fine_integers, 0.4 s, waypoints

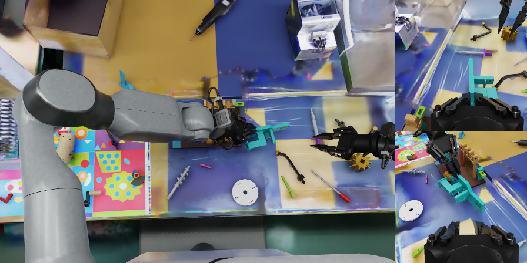R 363 -331 152, 23 64 -73, 92 -40 -5, 29. L 414 -165 115, 15 -69 -71, -98 -21 0, 10. Camera 136 23 1135, 26 -1 -96, -3 -100 0
36333,-33101,15155,-21686,-13893,-8015,2881,41428,-16547,11537,19660,-15911,8102,982

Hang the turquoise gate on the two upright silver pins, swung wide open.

36642,-34054,15006,-21467,-14605,-8145,2963,41412,-16050,10969,19671,-15881,8104,0
